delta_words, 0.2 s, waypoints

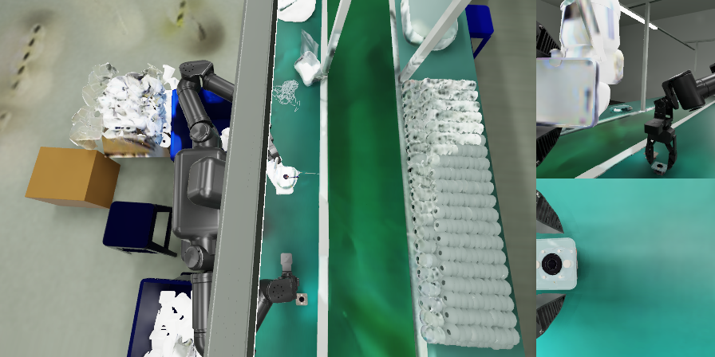R 84 1367 -102, 1 100 0, 100 -1 3, 61. L 39 1064 366, 44 8 -89, -6 100 6, 64. Camera 1792, 0 96 28, 100 0 0

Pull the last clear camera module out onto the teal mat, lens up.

R up 10 tipaway 0 open 1 L tipaway 0 close 41
